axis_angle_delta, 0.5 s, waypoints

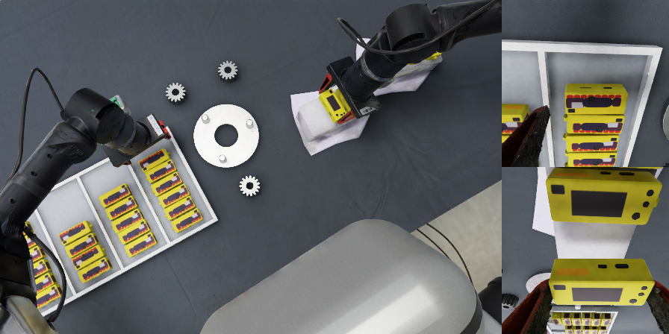R 351 -261 119, 4 35 -93, -100 7 -1, 60. L 483 75 65, -4 -9 -99, -1 -100 9, 86. Camera 217 8 919, 15 -10 -98, -55 -84 0

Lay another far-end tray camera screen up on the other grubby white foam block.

right position: 0.2 -0.4 -0.2; rotation: -0.91 0.27 -0.33 3.8; gripper: 4.7
left position: -0.2 0.1 -0.6; rotation: 0.83 -0.35 -0.44 4.3; gripper: 8.6
